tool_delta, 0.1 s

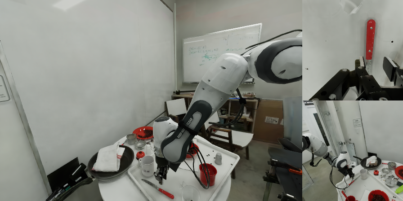R 28 565 509, -3 100 -2, -58 -3 -81, 32. Camera 649, -1 25 97, 100 6 0

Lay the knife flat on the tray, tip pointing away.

R492501516504502501500
